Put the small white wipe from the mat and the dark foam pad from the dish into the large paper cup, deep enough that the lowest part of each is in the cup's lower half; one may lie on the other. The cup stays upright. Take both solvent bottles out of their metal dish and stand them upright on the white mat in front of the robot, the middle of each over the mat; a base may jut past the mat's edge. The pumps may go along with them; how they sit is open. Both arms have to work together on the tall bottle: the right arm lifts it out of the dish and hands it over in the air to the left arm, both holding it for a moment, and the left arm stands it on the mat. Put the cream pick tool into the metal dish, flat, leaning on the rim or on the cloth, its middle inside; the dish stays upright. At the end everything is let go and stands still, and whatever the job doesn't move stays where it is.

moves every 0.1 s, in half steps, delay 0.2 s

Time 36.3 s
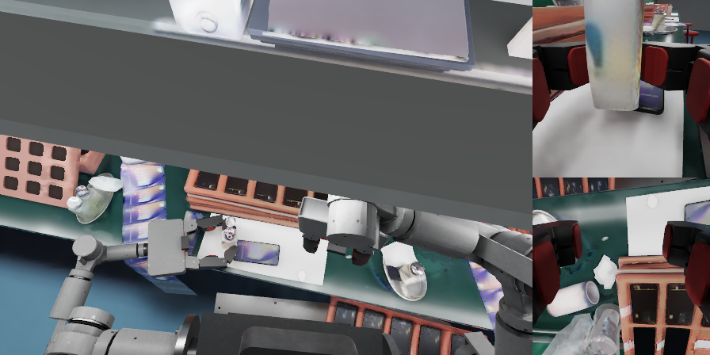C566 R548723298513599496405514529106e594631279 L476778317598514514514505401015e364746236

L475508507500496500495
L479506505500496500495
L479506507500496500495
L477506505500496500496
L479506503
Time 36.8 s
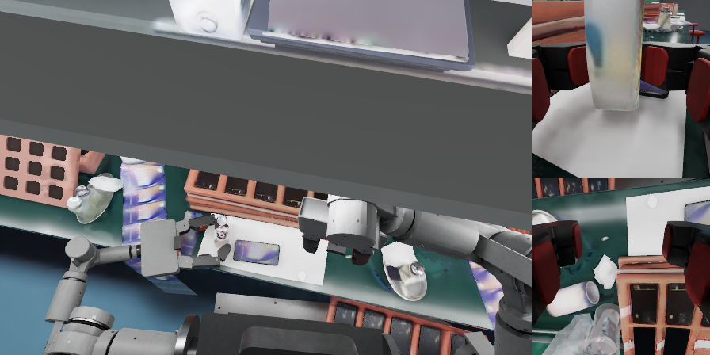C566 R548723298513599496405514529106e594631279 L470780320597514518518505402015e364746235

L481506504500496500496
L483506504
L485504504
L490502503500498500496
L490502503
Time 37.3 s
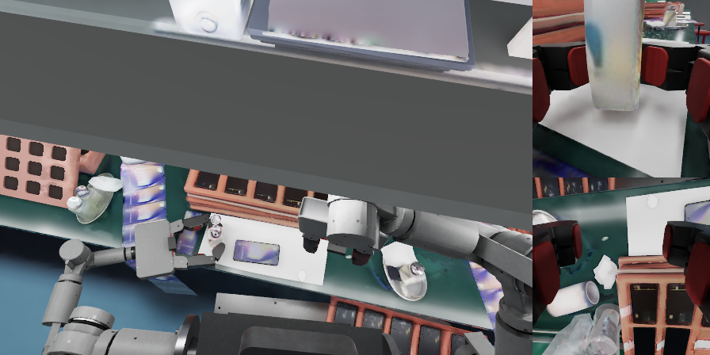C566 R548723298513599496405514529106e594631279 L465782321597514521520504402015e363745234

L490502503
L490504503500498500496
L492504503
L492502501
L492502501
